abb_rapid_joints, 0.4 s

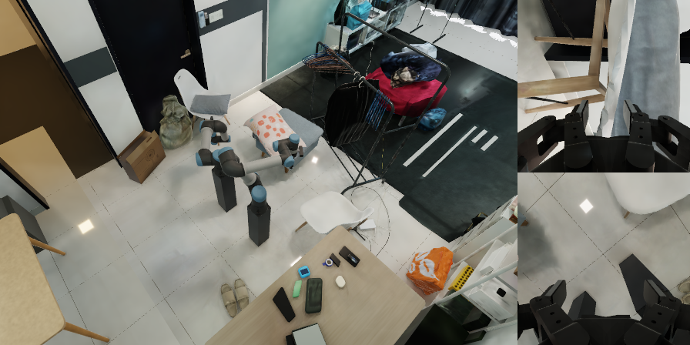R joints -203 -116 116 -89 -90 17, 331 -247 897, -1 1 -100, -65 -76 0, 85. L joints -129 4 61 -233 -85 -91, 415 1011 427, 54 82 -21, 11 18 98, 40. Camera -817 -1176 2728, 39 45 -80, 75 -66 0
T_ROB_R: MoveAbsJ [-203.4,-116.2,116.0,-89.2,-89.8,16.8], vmax, fine, tool0;
T_ROB_R: g_MoveTo 84.9;
T_ROB_L: MoveAbsJ [-128.9,3.8,60.8,-232.8,-84.6,-91.4], vmax, fine, tool0;
T_ROB_L: g_MoveTo 39.8;

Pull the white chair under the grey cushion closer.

T_ROB_L: MoveAbsJ [-129.0,4.1,60.1,-232.3,-84.6,-91.3], vmax, fine, tool0;
